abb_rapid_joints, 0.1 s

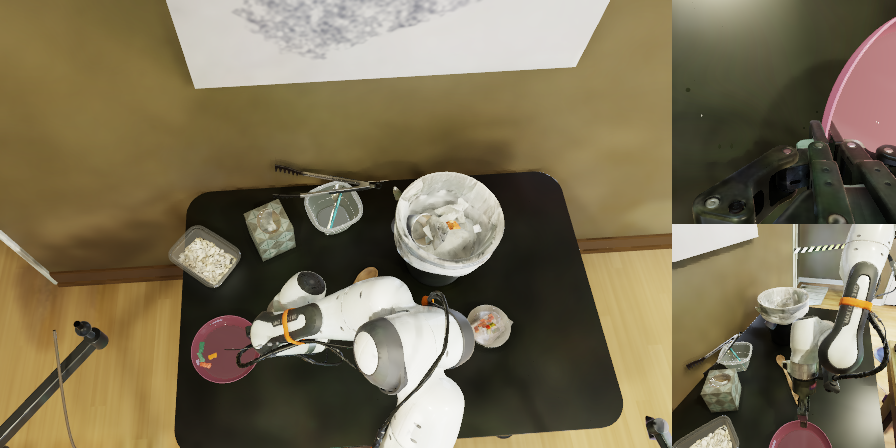R joints -22 38 46 -138 5 166 1, 407 306 82, -15 44 -89, -16 87 46, 5. Camera -23 97 1602, 46 0 -89, 0 -100 0
MoveAbsJ [-21.5,37.8,45.7,-137.5,4.6,165.6,1.0], vmax, fine, tool0;
g_MoveTo 5.0;

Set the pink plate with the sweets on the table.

MoveAbsJ [-18.1,43.0,42.3,-135.4,3.2,170.9,-1.5], vmax, fine, tool0;
g_MoveTo 0.0;
